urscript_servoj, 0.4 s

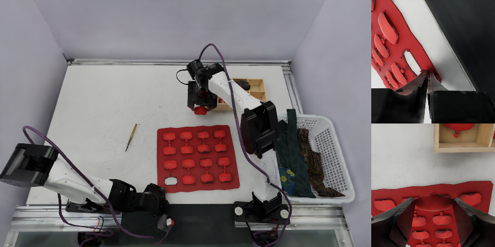R joints 32 122 109 -60 9 30, 387 -69 107, 32 2 -95, 3 -100 -1, 53. L joints -97 70 15 3 -22 45, 59 59 17, 31 -61 -73, -61 47 -64, 0. Camera -184 -25 944, 51 1 -86, 5 -100 1
servoj([0.5631, 2.1313, 1.9000, -1.0523, 0.1617, 0.5166]) # right
rq_move(88) # right
servoj([-1.6869, 1.2141, 0.2640, 0.0466, -0.3813, 0.7881]) # left
rq_move(255) # left

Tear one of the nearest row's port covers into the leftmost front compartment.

servoj([0.4642, 2.2588, 2.0796, -1.0079, 0.1791, 0.3941]) # right
rq_move(129) # right
servoj([-1.6903, 1.2259, 0.2582, 0.0014, -0.3423, 0.7647]) # left
